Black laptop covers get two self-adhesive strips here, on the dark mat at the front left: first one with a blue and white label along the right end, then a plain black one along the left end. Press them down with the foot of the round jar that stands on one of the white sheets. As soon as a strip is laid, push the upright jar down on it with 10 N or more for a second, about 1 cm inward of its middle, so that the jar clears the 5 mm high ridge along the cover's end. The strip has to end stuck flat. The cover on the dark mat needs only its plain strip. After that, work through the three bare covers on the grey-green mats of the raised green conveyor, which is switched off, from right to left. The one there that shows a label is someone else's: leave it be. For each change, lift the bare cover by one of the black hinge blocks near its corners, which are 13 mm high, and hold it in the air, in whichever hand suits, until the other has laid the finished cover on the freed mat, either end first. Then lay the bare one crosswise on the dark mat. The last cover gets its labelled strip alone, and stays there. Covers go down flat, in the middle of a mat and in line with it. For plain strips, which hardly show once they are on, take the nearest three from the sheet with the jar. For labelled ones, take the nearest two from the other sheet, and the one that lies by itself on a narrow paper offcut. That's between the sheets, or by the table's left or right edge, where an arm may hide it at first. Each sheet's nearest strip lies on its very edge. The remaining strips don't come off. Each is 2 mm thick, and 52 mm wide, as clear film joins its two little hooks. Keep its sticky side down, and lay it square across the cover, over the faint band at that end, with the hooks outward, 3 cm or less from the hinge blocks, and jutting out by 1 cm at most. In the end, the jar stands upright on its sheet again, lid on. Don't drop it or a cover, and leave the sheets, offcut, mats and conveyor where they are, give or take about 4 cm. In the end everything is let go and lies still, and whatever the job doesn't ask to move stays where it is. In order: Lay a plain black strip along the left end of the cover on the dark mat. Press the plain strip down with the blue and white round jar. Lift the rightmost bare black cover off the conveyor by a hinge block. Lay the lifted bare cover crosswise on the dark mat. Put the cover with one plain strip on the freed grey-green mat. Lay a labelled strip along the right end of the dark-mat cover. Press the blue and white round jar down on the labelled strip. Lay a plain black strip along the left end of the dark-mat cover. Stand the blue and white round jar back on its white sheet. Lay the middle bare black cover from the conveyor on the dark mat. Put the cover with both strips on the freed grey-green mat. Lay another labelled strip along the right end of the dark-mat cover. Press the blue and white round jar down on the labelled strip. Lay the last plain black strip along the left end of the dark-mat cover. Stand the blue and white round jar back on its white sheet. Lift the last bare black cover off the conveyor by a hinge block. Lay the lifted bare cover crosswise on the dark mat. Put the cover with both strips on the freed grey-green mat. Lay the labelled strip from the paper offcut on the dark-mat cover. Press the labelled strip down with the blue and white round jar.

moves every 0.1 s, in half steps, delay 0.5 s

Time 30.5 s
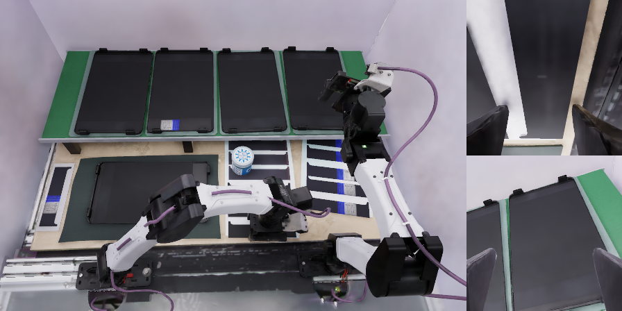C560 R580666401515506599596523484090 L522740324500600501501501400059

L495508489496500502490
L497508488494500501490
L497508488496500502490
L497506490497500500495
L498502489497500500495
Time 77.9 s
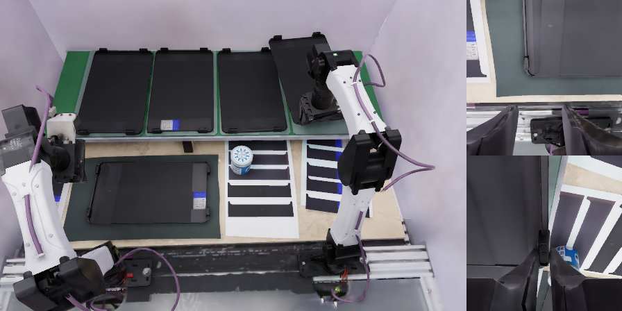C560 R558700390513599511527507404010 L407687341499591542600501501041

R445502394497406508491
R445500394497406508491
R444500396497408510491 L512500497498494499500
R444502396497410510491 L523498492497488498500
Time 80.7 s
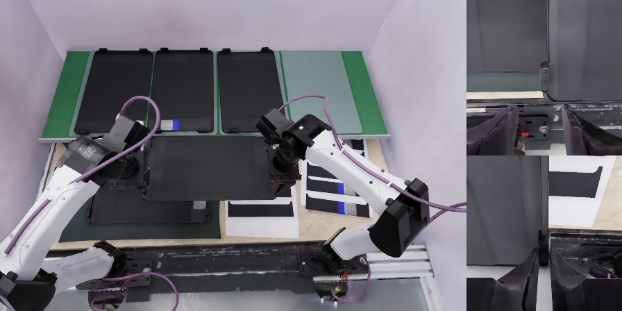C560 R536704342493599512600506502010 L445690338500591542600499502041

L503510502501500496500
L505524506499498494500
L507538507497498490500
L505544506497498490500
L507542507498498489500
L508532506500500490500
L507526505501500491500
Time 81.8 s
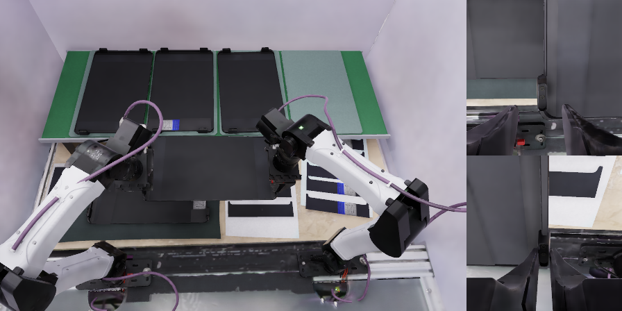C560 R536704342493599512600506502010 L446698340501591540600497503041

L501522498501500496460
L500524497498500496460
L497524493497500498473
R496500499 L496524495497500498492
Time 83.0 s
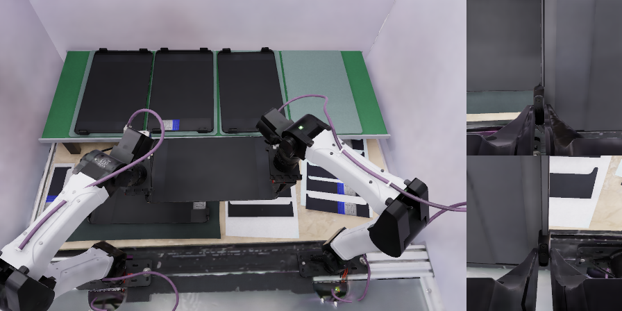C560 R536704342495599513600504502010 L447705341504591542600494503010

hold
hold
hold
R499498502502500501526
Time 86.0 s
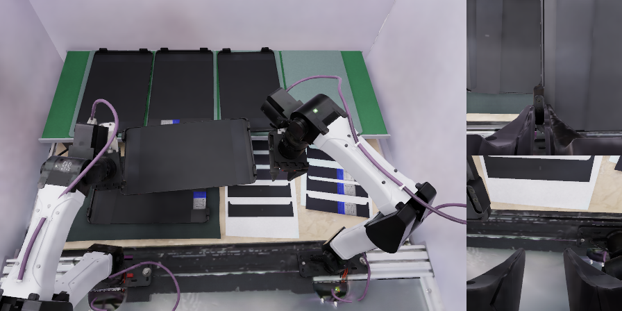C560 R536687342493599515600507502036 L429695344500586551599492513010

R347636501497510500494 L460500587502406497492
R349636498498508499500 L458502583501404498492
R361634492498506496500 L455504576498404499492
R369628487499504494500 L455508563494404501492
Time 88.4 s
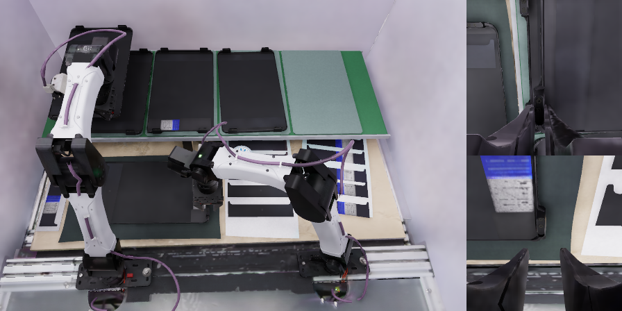C560 R489728337500599512600500501029 L412695393455589509499490599010

L503496502
L502494504
L502494504
L502494504
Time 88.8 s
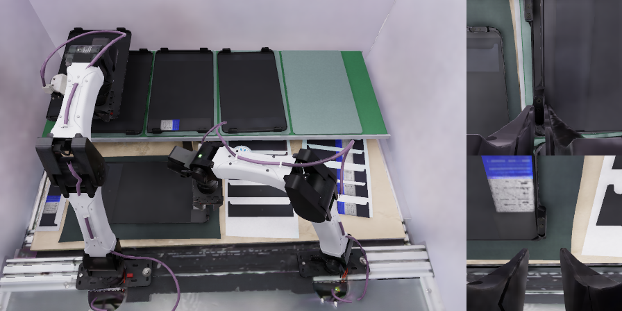C560 R489728337499599512600500501029 L411696393455589508499491600010

L503494502
L503494502
L503494502
L502496501
L502496501
R501504498 L503496500
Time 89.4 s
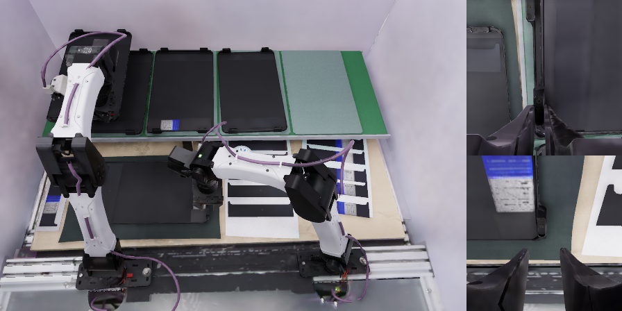C560 R489728337499599512600500501029 L411696393455589508499491600010

R500510500 L503496500
R500520500 L501496498
R500532500 L501496498
R502542501
R504552498
R510554497
R507552497
R507542497
R507536497
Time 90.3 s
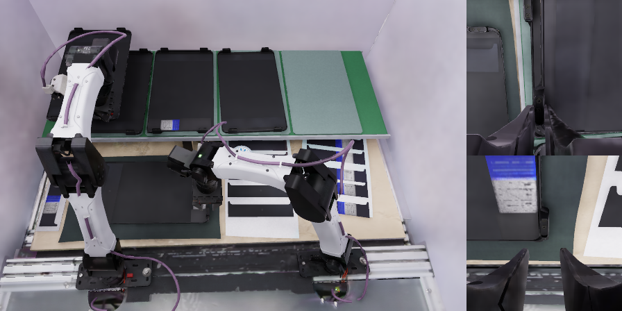C560 R488729338498599513600502501029 L411695393455589509499490599010

R510530497
R511526495
R512524497
R513522495
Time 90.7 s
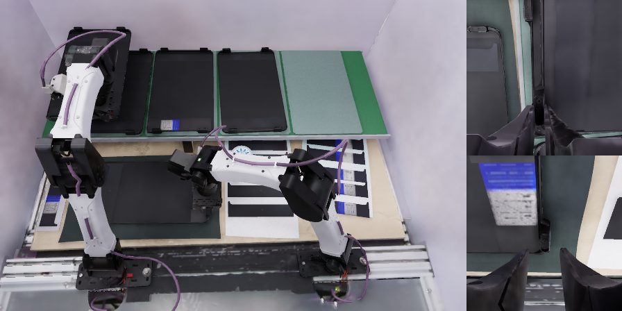C560 R488734338498599512600501501029 L411695393455589509499489599010

R513522495
R513522495
R512520497
R507512497
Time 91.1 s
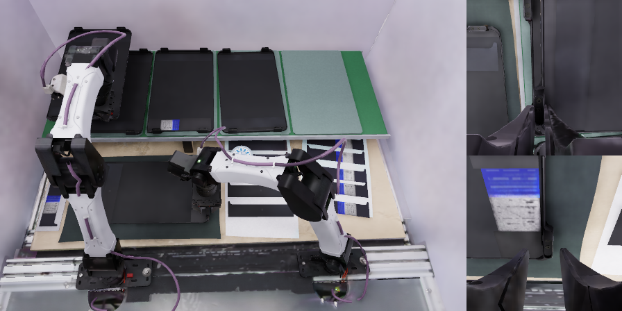C560 R487734338497599513600502501029 L411695393455589509499489599010

R503504500
hold
hold
R500498500
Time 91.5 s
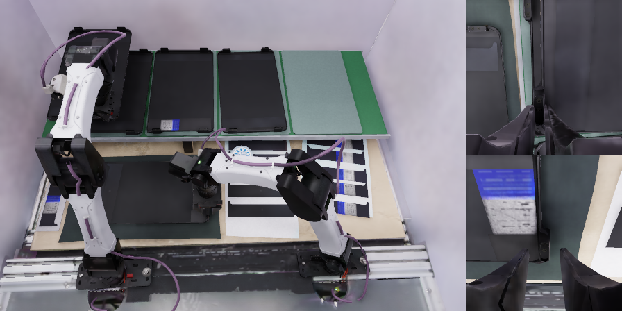C560 R488737337499599512600500501029 L411695393455589509499489599010

R499498502
R497498500500498500477
R497498500500498500477
R494498501500500500479
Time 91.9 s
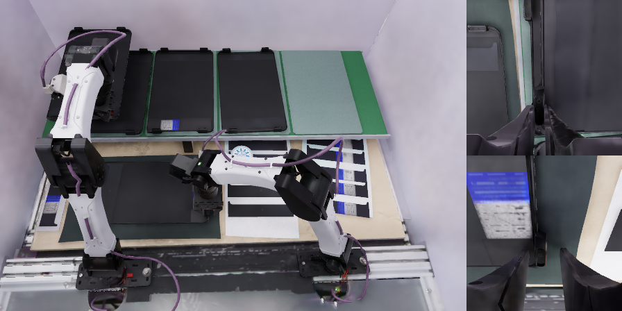C560 R489737337500599512600500501029 L411695393455589509499489599010

R497498500501500498491
R498498499501500498491
R500498500501500498491
hold
hold
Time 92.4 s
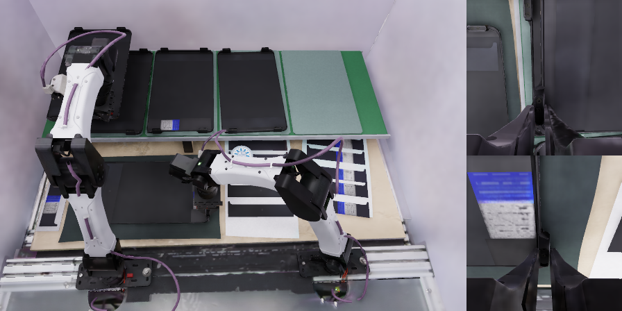C560 R488737337499599512600501501010 L411695393455589509499490599010

R500496500
R500494500502498501491
R497490500503498507491
R496486502505500511491
R500476500505500513491
R501466498506500516491
R512444494505500511491
R521422488502500504491
R520390482500500503491
R515362479500500503491
R503338478503502507491
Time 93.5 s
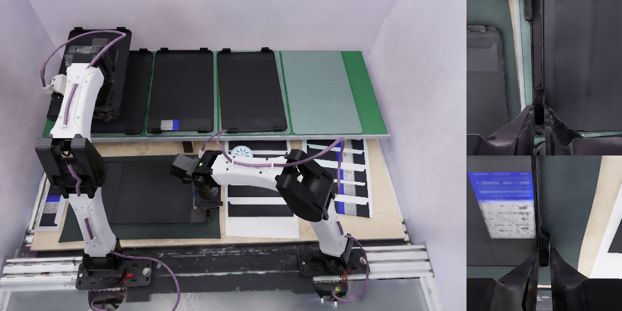C560 R488737337496599513600504501010 L411695393455589509499490599010

R496326478503502512491
R484326481506502519491
R479330485508502523491
R475356490510502524491
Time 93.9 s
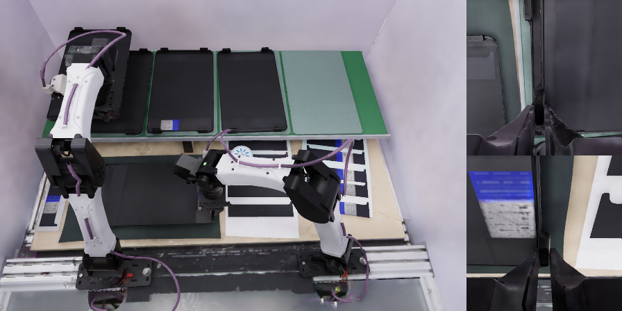C560 R493731335502599511600498502010 L411695393455589509499490599010

R476382493509502526491
R485420497506502519491
R490442500506502516491
R489452502506502516491
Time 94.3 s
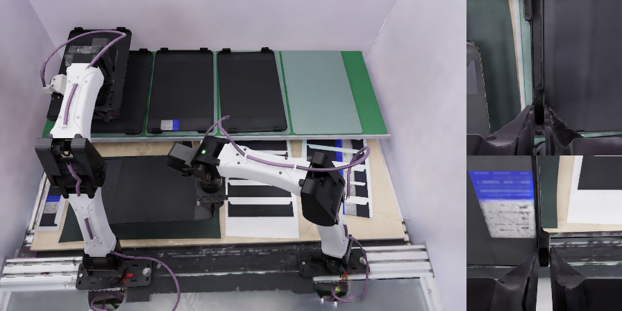C560 R491711332501599512600499502010 L411695393455589509499490599010

R485456504506502519491
R482456504506502519491
R479456505507502522491
R479456505506502519491
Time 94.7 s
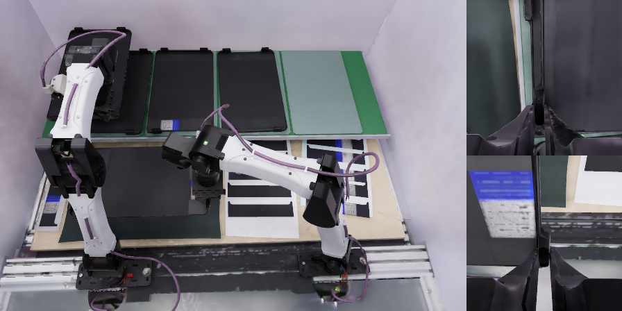C560 R490703331498599513600502503010 L411695393455589509499490599010

R483462503504502518491
R486472502504502515491
R492488501501500508491
R494502501
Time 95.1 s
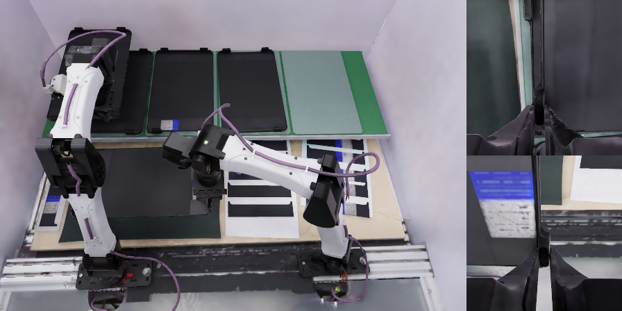C560 R490702331498599513600502503010 L411695393455589509499490599010

R496512499
R496514499
R498514499
R498514499
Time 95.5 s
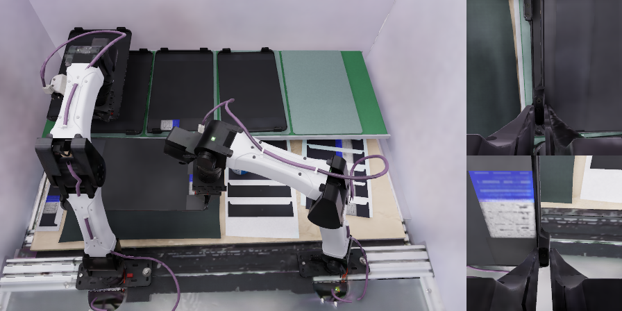C560 R489695331490598516599510502010 L411695393455589509499490599010

R501514498
R501514498
R501514498
R503514500
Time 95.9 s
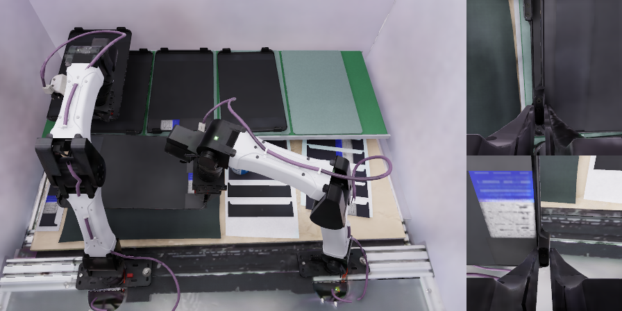C560 R488695332489598517599511502010 L411695393455589509499490599010

R503512500
R503512500
R503506500
hold
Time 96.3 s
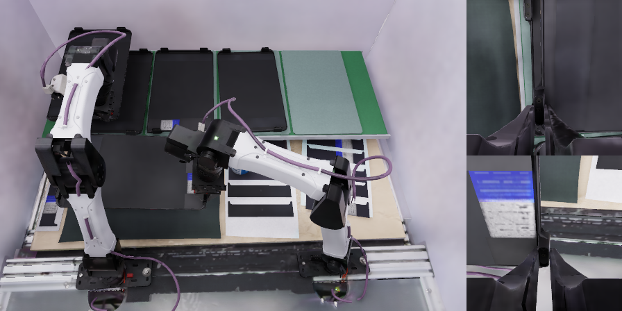C560 R488695331488598516599512502010 L411695393455589509499490599010

hold
R518498503502498501491
R533498506
R577496509503494502491
R614478513504490508491
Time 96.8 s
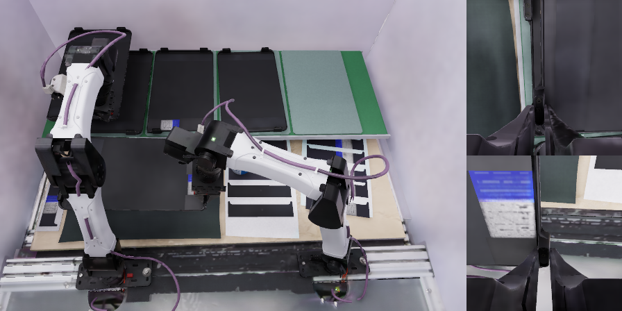C560 R488697331490598515600510502010 L411695393455589509499490599010

R648460517505490513491
R661450519507490515491
R659462515506490512491
R659478511504490508491
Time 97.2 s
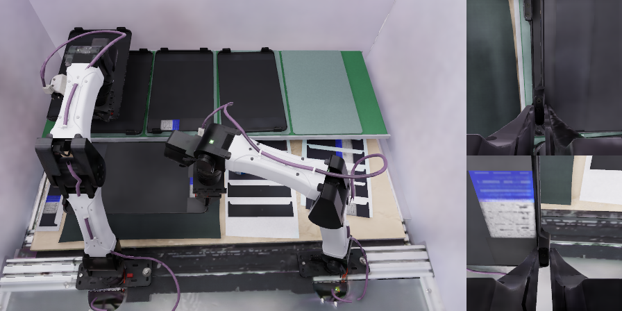C560 R490701331494599514600506503010 L411695393455589509499490599010

R648490517502500504491
R636492526502512504491
R607490547502536504491
R583492562502554504491
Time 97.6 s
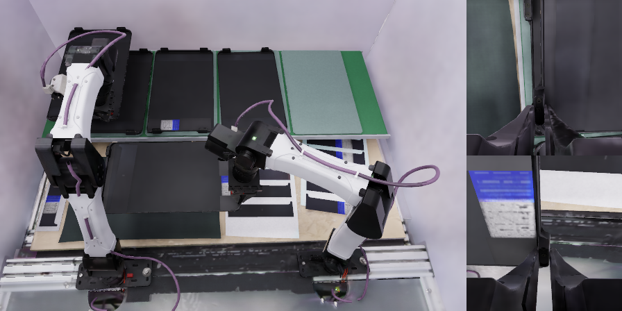C560 R514699333493599514600507503010 L411695393455589509499490599010

R561494576500570503491
R547494585499580504491
R539494597499586504491
R537486607505590503491
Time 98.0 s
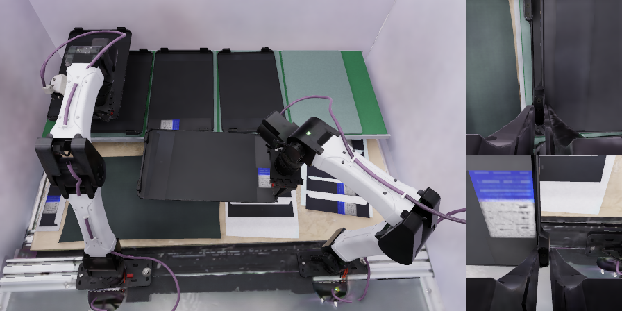C560 R537698338492598517600509496010 L411695393455589509499490599010

R537478613508592503491
R540476612509594501491
R541478611509594501491
R548482605506596499491
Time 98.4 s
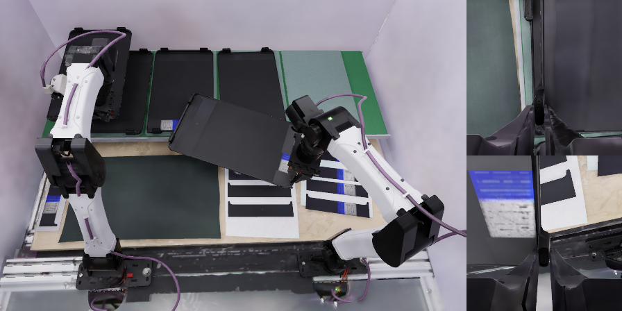C560 R548699348498599516593508463010 L411695393455589509499490599010

R550482599504594498491
R553480597502594497491
R553482594503584495491
R554484593503574495491
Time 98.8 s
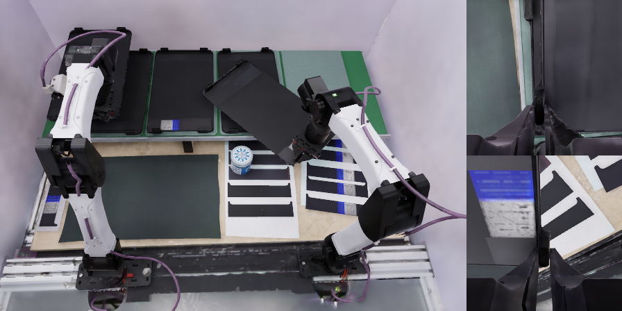C560 R553699366505599515565508424010 L411695393455589509499490599010

R549492576502556494491
R543498563502540494491
R535510537501524491491
R528514520501514491491
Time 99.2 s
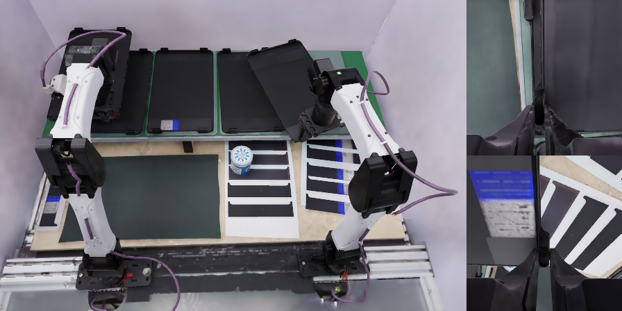C560 R558699381509599512533509406010 L411695393455589509499490599010

R523512509503510492491
R521512508503508492491
R522510503501508491491
R522502503503506492491
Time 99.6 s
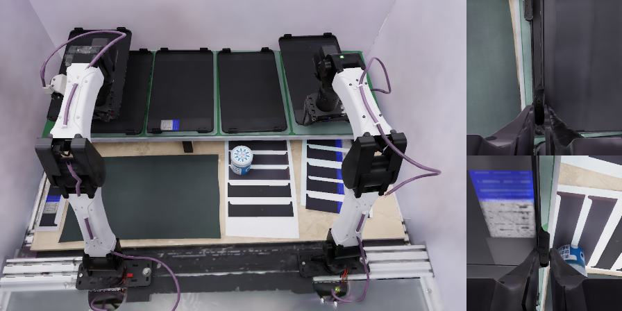C560 R562701394511599509507508401010 L411695393455589509499490599010

R522498503503506492491
R522498501501506491491
R523496499501506491491
R523496499501506491491
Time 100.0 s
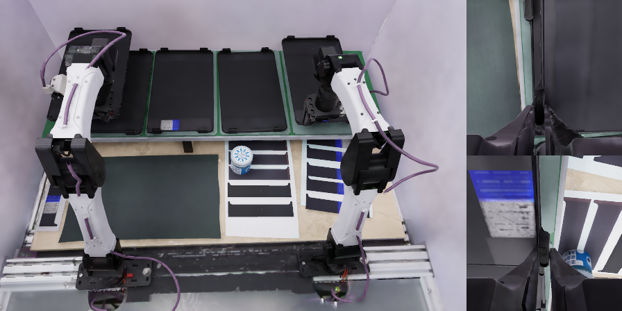C560 R562704395511599509505508400010 L411695393455589509499490599010

R520496500501506491491
R516496499502504494491
R510496497
R503496495
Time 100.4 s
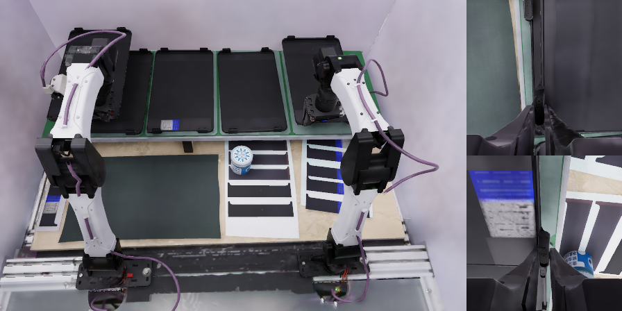C560 R562704396512599509505509401010 L411695393455589509499490599010

R500494497
R498492499
R497490500
R497490500
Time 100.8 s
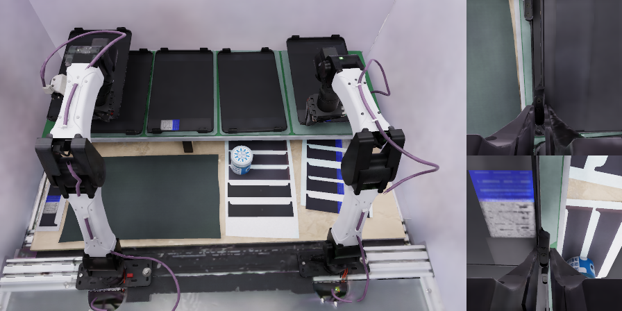C560 R565704396515598509503509400010 L411695393455589509499490599010

R497492500
R498492499
R498492499
R497492500
R497496500
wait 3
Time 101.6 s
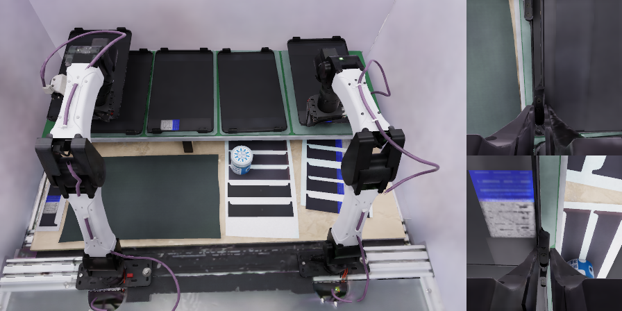C560 R565704396516598509503509400010 L411695393455589509499490599010

L497500498502516501492
L495498494504532501492
L488492469506564502492
L480470456513588502492
L473456434520600500492
L473452427521606498492
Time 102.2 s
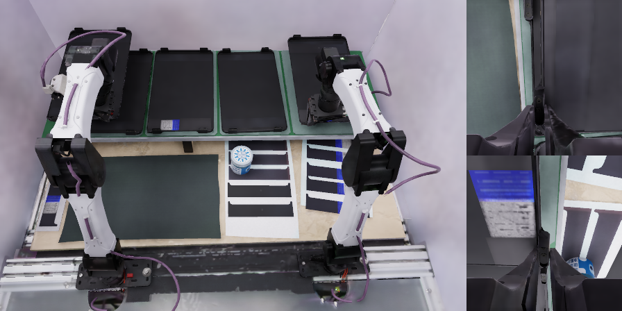C560 R565703396515598510503510401010 L411696393455589509499490599010

L479466423518608498492
L484480420514612498492
L489490419511614495492
L493490417511618495492
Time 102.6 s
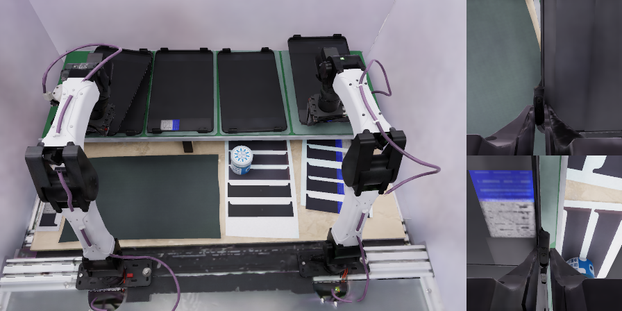C560 R565703396515598510503510401010 L409701382458590512525498597010

L496488419513618495492
L501490420516622492492
R500506500 L502492418516616492492
R500510500497500500491 L503494416514612490492
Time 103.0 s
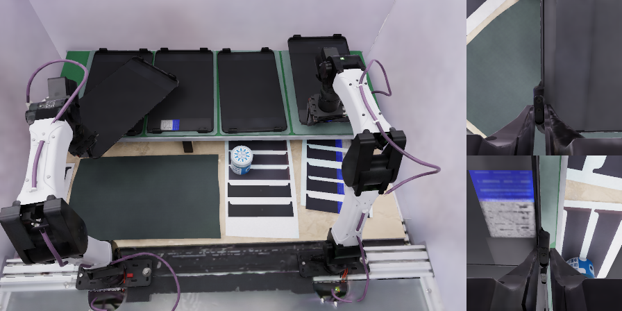C560 R565703396515598510503510401010 L402698360472591531568496573010

R500522500496500502491 L502502432513586489492
R499534502493500503491 L500506448512562487492
R497546500490500503491 L503526485517544490492
R498556499488500503491 L507546510519532491492
